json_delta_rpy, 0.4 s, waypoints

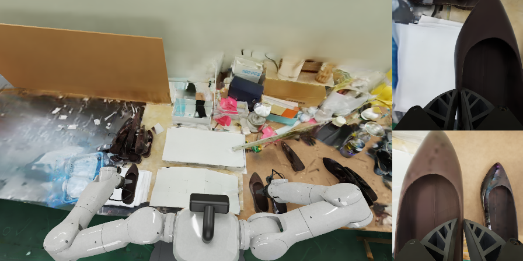R 269 -355 148, 24 -2 -97, 12 -99 4, 8. L 257 488 148, 20 5 -98, 14 -99 -2, 9. Camera -88 36 1347, 53 3 -84, 8 -100 1

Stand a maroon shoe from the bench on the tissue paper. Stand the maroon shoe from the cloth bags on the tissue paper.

{"right": {"position": {"x": 49.5, "y": -4.5, "z": 12.2}, "rotation": {"roll": -6.8, "pitch": -4.3, "yaw": 0.3}, "grip": 0.00}, "left": {"position": {"x": -1.1, "y": 1.9, "z": 0.3}, "rotation": {"roll": 0.3, "pitch": 0.0, "yaw": 0.1}, "grip": 0.00}}
